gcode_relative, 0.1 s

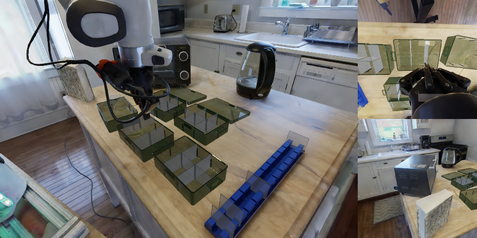R 377 -203 80, 3 4 -100, 31 95 5, 2. Camera 9 -560 384, 71 45 -54, 52 -85 -4

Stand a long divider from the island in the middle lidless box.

G91 G1 X-0.1 Y0.0 Z-1.0 A0.0 B0.0 C0.0 S0.0
